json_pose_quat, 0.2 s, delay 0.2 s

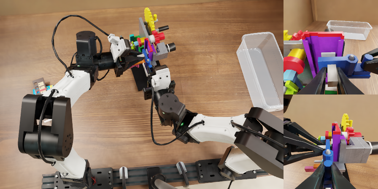R 322 -7 199, 97 21 -7, 21 -98 -1, 10. L 375 29 197, 20 -96 -21, -98 -21 0, 16. Camera -41 47 891, 37 -2 -93, -8 -100 -1
{"right": {"position": [0.322, -0.007, 0.199], "rotation": [0.076, -0.729, -0.076, -0.676], "gripper": 0.010}, "left": {"position": [0.375, 0.029, 0.197], "rotation": [0.396, 0.606, -0.489, 0.487], "gripper": 0.016}}

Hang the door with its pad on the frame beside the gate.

{"right": {"position": [0.320, -0.009, 0.199], "rotation": [0.074, -0.729, -0.075, -0.676], "gripper": 0.021}, "left": {"position": [0.375, 0.029, 0.196], "rotation": [0.396, 0.606, -0.489, 0.486], "gripper": 0.028}}
